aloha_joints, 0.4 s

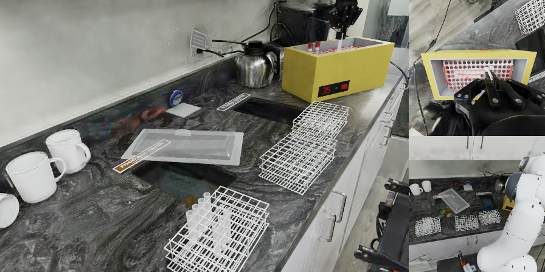R joints -14 19 -22 -97 8 114 -17, 538 -356 209, -2 -1 -100, 38 92 -1, 12. Camera 105 671 414, 66 -57 -49, -68 -73 -7
[-0.242, 0.327, -0.390, -1.690, 0.135, 1.988, -0.291, 0.13]

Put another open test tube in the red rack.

[-0.254, 0.317, -0.376, -1.704, 0.141, 2.001, -0.305, 0.00]
